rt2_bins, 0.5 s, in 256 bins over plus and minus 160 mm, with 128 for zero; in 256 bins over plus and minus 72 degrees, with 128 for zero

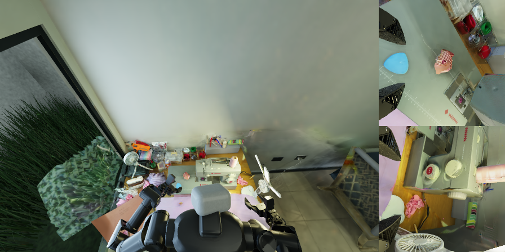R 269 -341 239, 78 21 -59, 27 -96 2, 92. L 374 202 125, 51 -43 -74, -64 -77 0, 68. Camera -86 61 1338, 68 4 -73, 4 -100 -2

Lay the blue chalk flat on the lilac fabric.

0 128 128 128 128 128 128 0 128 128 124 129 128 128 88
